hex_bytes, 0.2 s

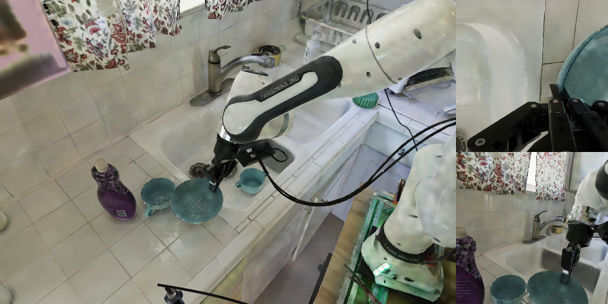R -43 685 503, -31 90 -31, -61 -43 -66, 3. Camera 761, 0 73 68, 100 0 0

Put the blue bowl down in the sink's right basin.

7E07186AA800800800FEE
